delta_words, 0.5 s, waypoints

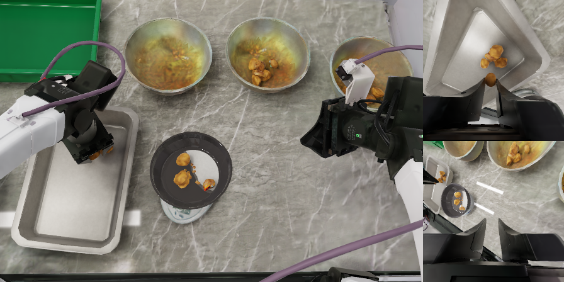R 244 687 294, -50 69 53, 86 32 40, 30. L -180 788 284, -16 97 20, 83 2 56, 23. Camera 848, 7 93 37, 100 -8 0

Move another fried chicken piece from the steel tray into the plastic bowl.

R right 0 tipaway 0 open 1 L right 2 up 8 away 1 tipaway 1 close 2
